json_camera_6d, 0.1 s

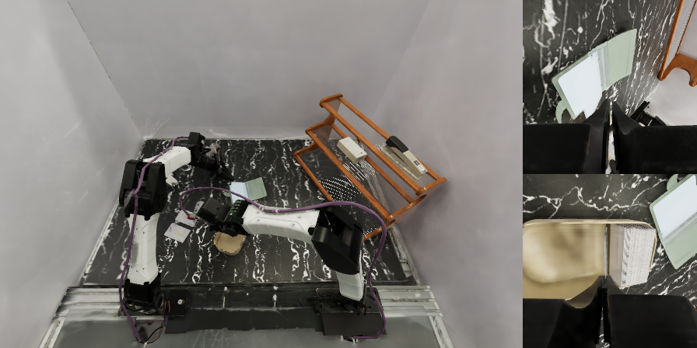R -98 175 782, -26 14 96, 29 -93 22, 1. L -128 12 927, 74 26 62, 63 -58 -52, 0. Camera 812, 1 -62 -79
{"right": {"position": [-0.098, 0.175, 0.782], "rotation": [-0.921, -0.337, -0.198, 0.293, -0.930, 0.220], "gripper": 0.001}, "left": {"position": [-0.128, 0.012, 0.927], "rotation": [-0.225, -0.773, 0.593, 0.632, -0.579, -0.515], "gripper": 0.000}}

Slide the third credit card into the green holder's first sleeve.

{"right": {"position": [-0.097, 0.161, 0.755], "rotation": [-0.921, -0.341, -0.186, 0.298, -0.928, 0.225], "gripper": 0.000}, "left": {"position": [-0.122, 0.029, 0.951], "rotation": [-0.233, -0.778, 0.584, 0.631, -0.578, -0.518], "gripper": 0.000}}
